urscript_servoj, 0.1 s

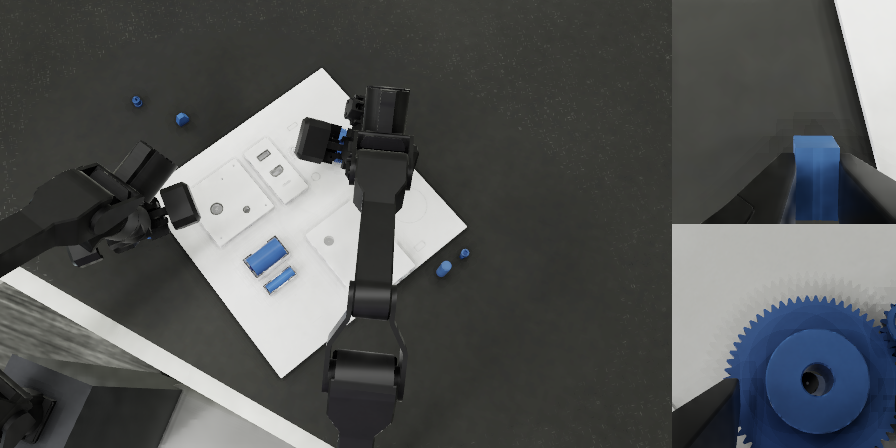R joints 14 138 115 -33 -19 11, 559 -54 50, 42 43 -79, 24 -90 -36, 46. L joints -16 98 65 -50 -10 -58, 316 189 50, 15 14 -98, 68 -73 0, 9. Camera 185 -180 897, 27 11 -96, 34 -94 -1
servoj([0.2437, 2.4097, 1.9987, -0.5843, -0.3253, 0.1843]) # right
rq_move(118) # right
servoj([-0.2784, 1.7123, 1.1265, -0.8732, -0.1738, -1.0173]) # left
rq_move(228) # left

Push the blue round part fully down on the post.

servoj([0.2469, 2.4233, 2.0088, -0.5783, -0.3229, 0.1866]) # right
rq_move(248) # left
